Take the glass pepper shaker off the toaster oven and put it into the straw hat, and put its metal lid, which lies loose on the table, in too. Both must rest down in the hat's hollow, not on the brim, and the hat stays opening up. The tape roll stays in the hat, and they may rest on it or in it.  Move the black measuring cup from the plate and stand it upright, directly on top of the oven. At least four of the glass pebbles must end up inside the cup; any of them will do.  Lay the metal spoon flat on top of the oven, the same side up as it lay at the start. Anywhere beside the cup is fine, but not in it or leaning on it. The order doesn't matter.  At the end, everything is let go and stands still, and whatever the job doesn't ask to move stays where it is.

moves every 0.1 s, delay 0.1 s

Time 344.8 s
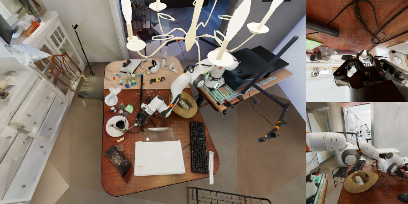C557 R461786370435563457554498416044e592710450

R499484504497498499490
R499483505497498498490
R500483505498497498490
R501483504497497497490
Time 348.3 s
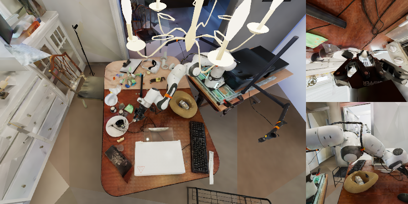C557 R459776376445565447556482419044e584695461

R510496510503498495490
R511496511504498494490
R512496512504498494490
R512496513504498493490
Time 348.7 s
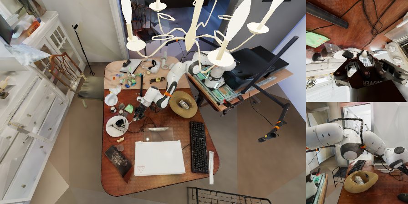C557 R460774378448568448557482420044e583691464

R512496513504498493490
R512496514505498493490
R512496514505498494490
R512495514505498494490
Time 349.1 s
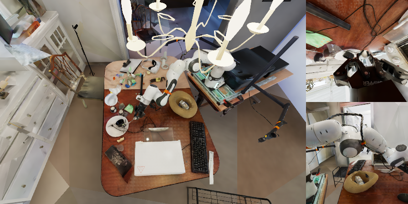C557 R461773380452571449558481421044e583687466

R512495515505498494490
R512496515505498494490
R511495516505499495490
R511496516505499495490
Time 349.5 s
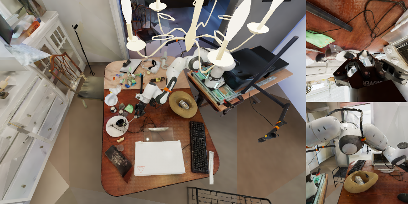C557 R462771383456574450559482421044e582683468

R511496515505498495490
R511495515505498495490
R510495515506498495490
R509495515506498495490
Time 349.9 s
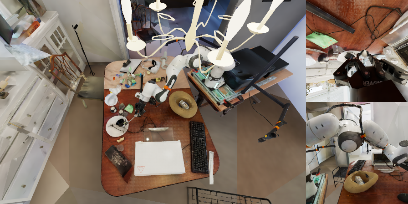C557 R463770386459577451559482422044e582679469

R509495515506498496490
R508496513505499497490
R508496513505499497490
R508497513505498496490
